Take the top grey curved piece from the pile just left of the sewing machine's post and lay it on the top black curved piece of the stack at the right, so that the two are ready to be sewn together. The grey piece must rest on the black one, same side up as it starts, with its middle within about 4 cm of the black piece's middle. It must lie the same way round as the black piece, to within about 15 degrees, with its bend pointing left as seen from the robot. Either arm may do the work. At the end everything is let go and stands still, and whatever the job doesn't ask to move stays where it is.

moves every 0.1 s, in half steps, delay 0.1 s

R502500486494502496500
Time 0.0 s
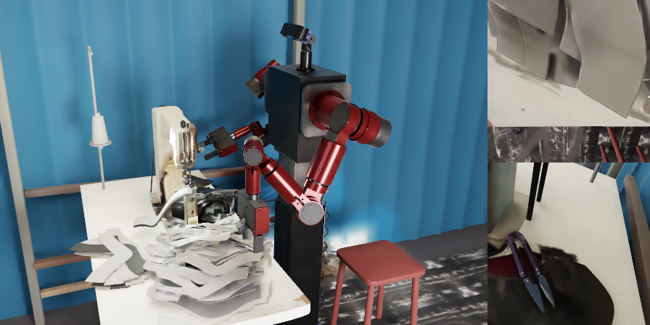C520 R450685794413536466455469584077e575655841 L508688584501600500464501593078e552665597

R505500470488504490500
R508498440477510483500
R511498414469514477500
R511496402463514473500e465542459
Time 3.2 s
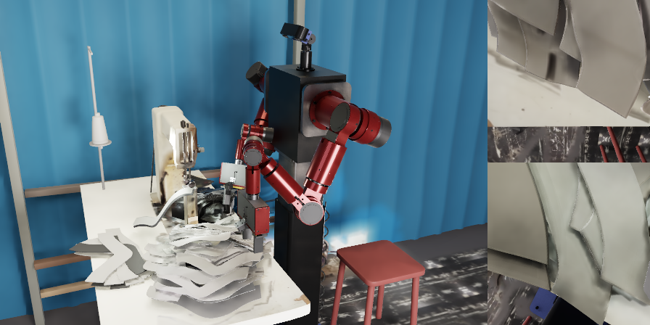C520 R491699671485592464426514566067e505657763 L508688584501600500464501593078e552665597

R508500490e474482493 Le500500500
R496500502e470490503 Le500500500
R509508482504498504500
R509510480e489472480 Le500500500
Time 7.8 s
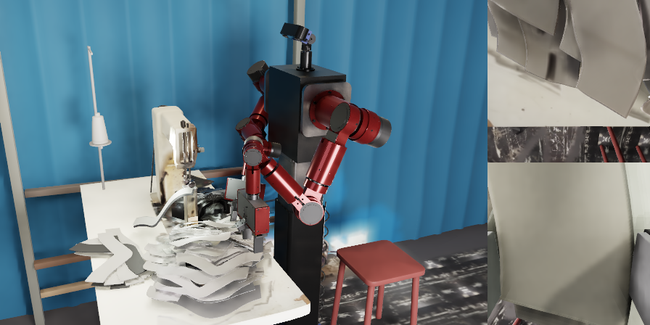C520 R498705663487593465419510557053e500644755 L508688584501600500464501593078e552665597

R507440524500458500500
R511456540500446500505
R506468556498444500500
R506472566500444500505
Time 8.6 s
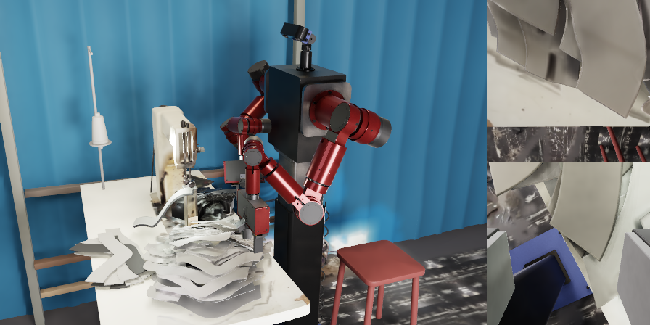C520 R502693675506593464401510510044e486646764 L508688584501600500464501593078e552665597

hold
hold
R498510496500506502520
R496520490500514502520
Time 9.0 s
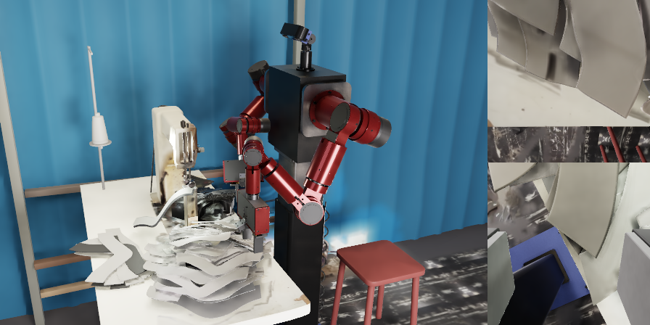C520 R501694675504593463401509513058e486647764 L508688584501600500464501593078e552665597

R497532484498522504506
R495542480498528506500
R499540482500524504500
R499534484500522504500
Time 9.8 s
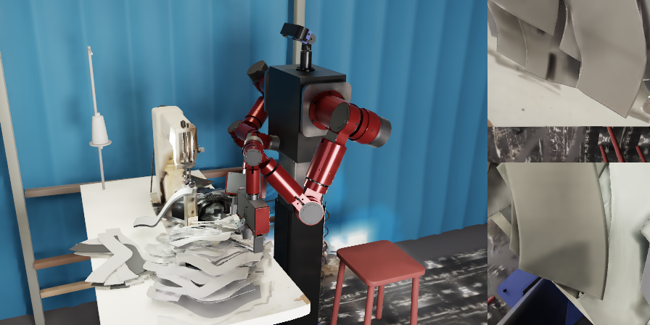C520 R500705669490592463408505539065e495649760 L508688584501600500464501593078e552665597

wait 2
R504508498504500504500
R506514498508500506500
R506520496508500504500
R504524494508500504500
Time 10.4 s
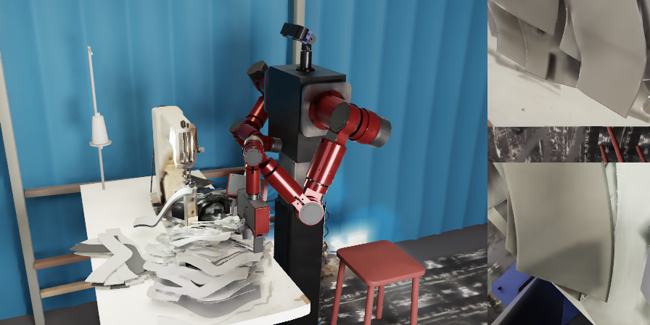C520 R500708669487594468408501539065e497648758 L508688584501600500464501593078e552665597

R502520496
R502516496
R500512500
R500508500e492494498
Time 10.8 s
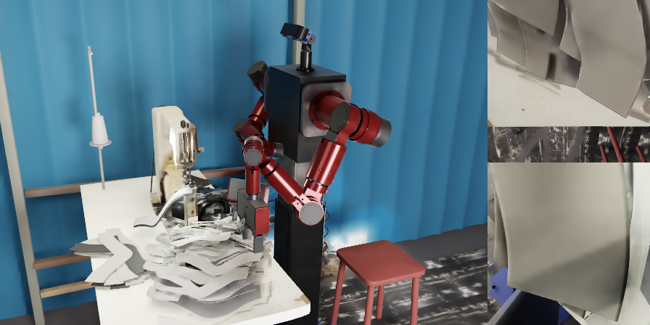C520 R500712668486594470408499539065e500647756 L508688584501600500464501593078e552665597

R500504500e490492498
R496500500
hold
hold
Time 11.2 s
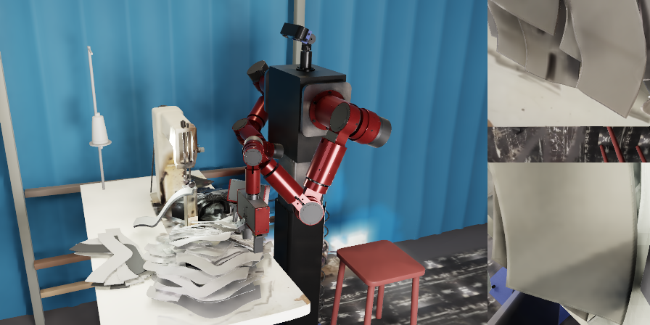C520 R501713668486594470408499539065e499646756 L508688584501600500464501593078e552665597

hold
hold
R498502500
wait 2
R500502500
R500504500
hold
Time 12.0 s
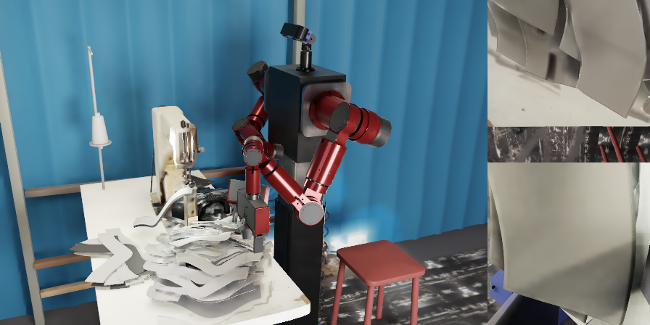C520 R500713668486594470408499539065e499646756 L508688584501600500464501593078e552665597

R498504500
hold
Re492494498
R500502500e490492498
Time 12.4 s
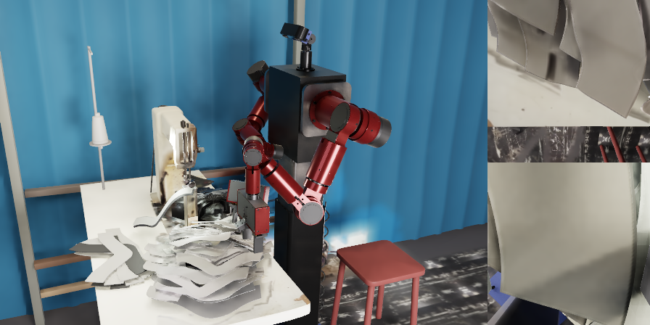C520 R501714668487594470408499539065e499646756 L508688584501600500464501593078e552665597

R496502500
hold
hold
hold
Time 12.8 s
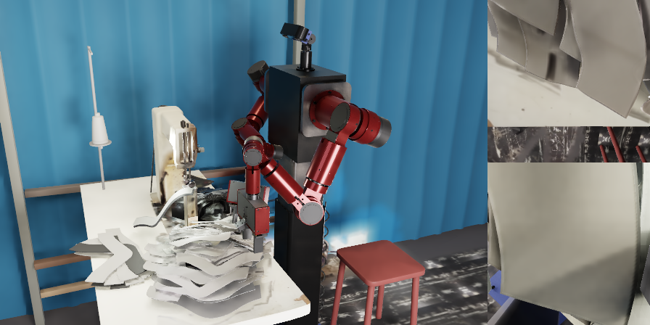C520 R500714668486594470408499539065e498645756 L508688584501600500464501593078e552665597

hold
R500500500500500500495
R500500500500500500495
R500500500500500500490
R500500500500500500490
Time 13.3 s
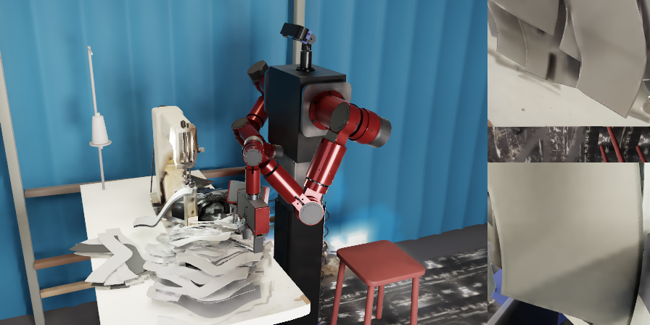C520 R500714668486594470408499539055e498645756 L508688584501600500464501593078e552665597

R500500500500500500490
R500500500500500500490
R500500500500500500490
R500500500500500500495
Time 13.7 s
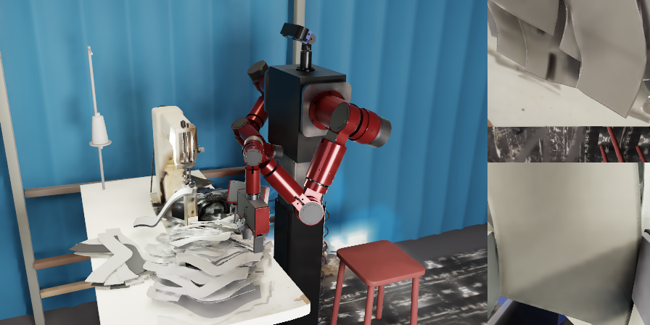C520 R500714668486594470408499539053e498645756 L508688584501600500464501593078e552665597

R500500500500500500495
R500500500500500500495
R500500500500500500505
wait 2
R500490500500500496500
R500478500500498494500
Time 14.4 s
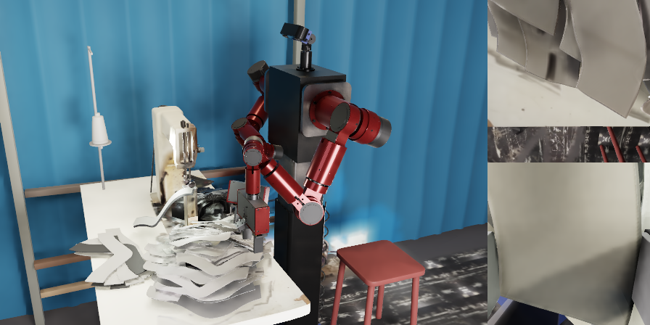C520 R500713668488594470408500539054e497644756 L508688584501600500464501593078e552665597

R500452500502492490500
R502430502502488486500
R505426516502470486500
R507432534502454488500
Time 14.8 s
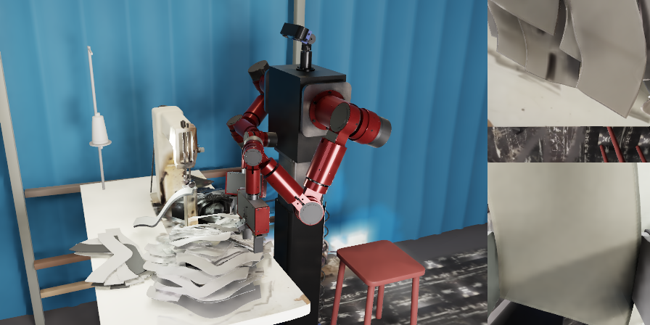C520 R502702669498596471405508530054e492642757 L508688584501600500464501593078e552665597

R502448558502454492500e453510538
R498464578502456494500e454522550
R497484590502470496500
R487496598502482500500
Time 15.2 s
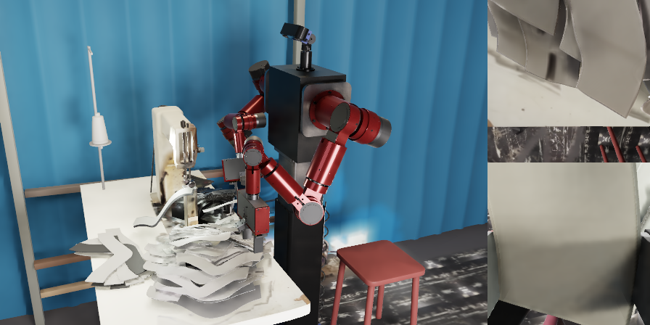C520 R503692686514596475401513494053e480644767 L508688584501600500464501593078e552665597

R483502599502488498500
R477506597502494500500
R473508599
R475506597502498500500
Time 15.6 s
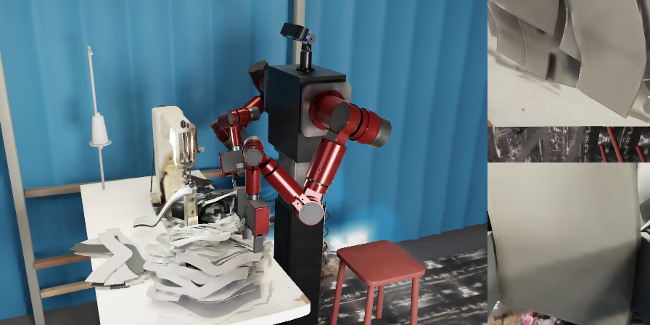C520 R498692708515596477402513488053e473651783 L508688584501600500464501593078e552665597

R473508597504508498500
R471510597504518498500
R474512575504534500500
R480512551506550500500
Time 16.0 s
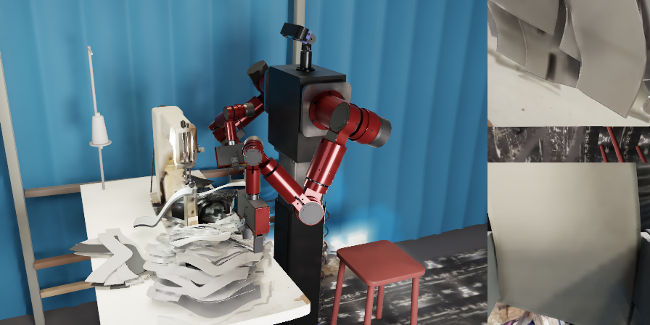C520 R493694727512597478401513504053e471656799 L508688584501600500464501593078e552665597

R485510538506552498500
R487508530506552498500
R489510526506548498500
R491512522504544498500e536532509
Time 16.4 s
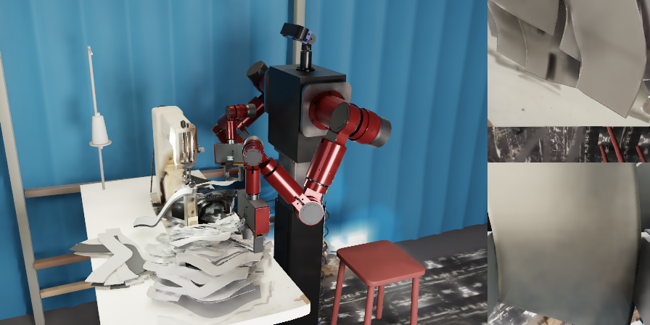C520 R489696734505598479411513543053e475661805 L508688584501600500464501593078e552665597

R491520516502540498500e542536511
R494530508500534498500
R496534506500520500500
R500536506502508498500
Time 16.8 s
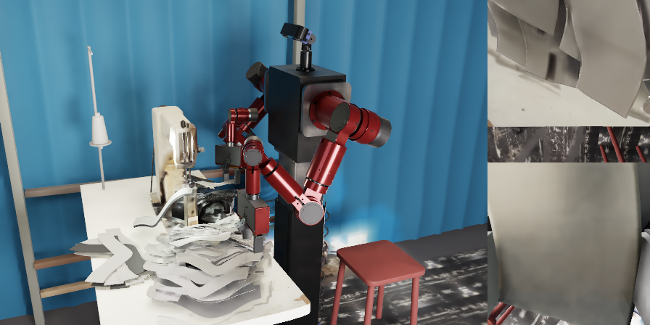C520 R487701736500598479424514564053e481667808 L508688584501600500464501593078e552665597

R500528504e526518509
R500516502e526516503
R504508500
hold
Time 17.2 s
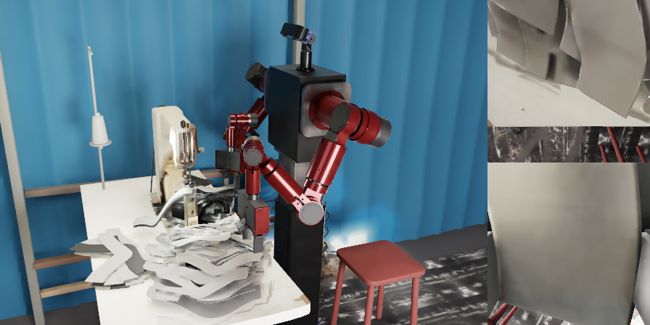C520 R487705737500598480426514565053e485669809 L508688584501600500464501593078e552665597

hold
hold
R500498500500500502517
R500498500500500500517
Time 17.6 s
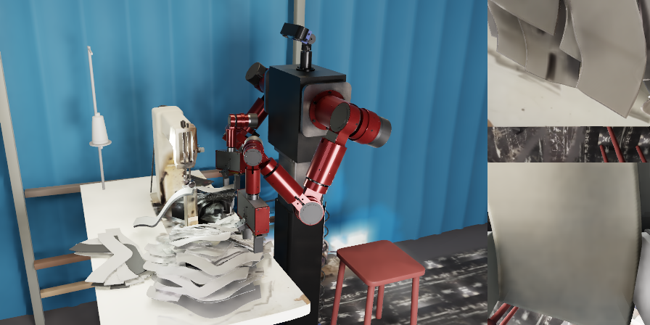C520 R486705737499598480426513566064e485669809 L508688584501600500464501593078e552665597

R498488498498500496506
R496480498
R486458498498500494500e499498476
R478438497498500490500e491492466
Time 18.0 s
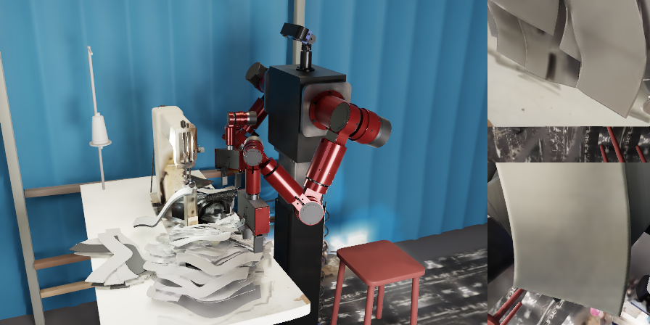C520 R485701738503598480426516565070e483668807 L508688584501600500464501593078e552665597

R472434491496502492500
R464438491498500496500
R472456495498500498500
R482470497
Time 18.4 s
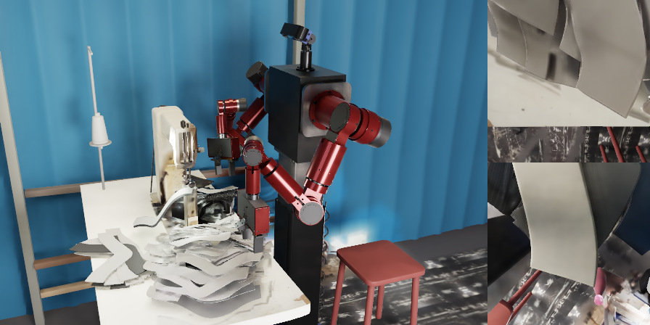C520 R480690737508597478427520565070e480665802 L508688584501600500464501593078e552665597

R492486498e502498486
R498496498e508504490
hold
hold
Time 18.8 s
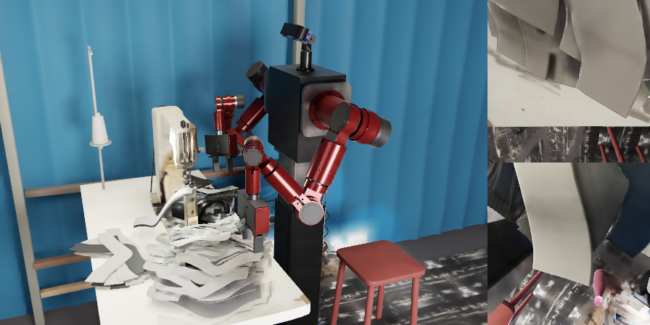C520 R478687736508597478427521565070e479664800 L508688584501600500464501593078e552665597

hold
hold
hold
hold
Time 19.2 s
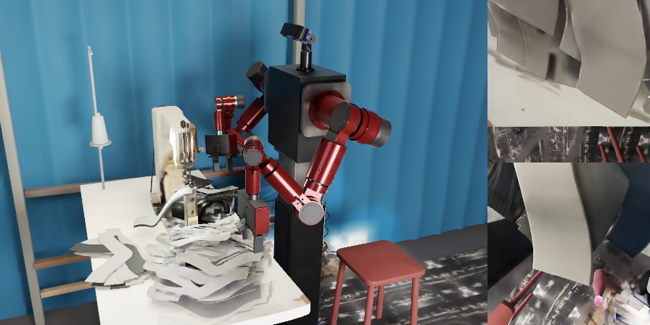C520 R478687736508597478427521565070e479664800 L508688584501600500464501593078e552665597

hold
hold
hold
hold
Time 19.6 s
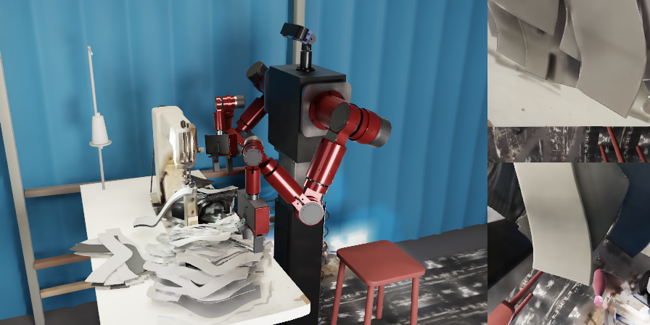C520 R478687736508597478427521565070e479664800 L508688584501600500464501593078e552665597

hold
hold
hold
hold
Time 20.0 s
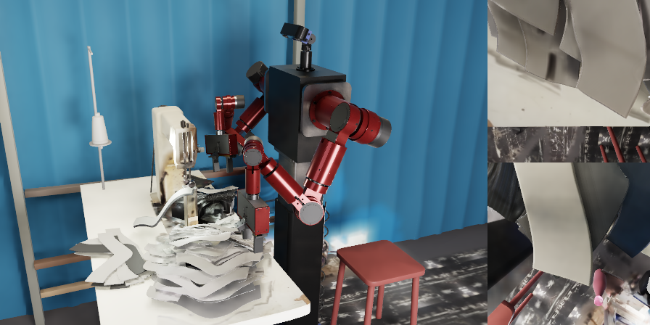C520 R478687736508597478427521565070e479664800 L508688584501600500464501593078e552665597

done
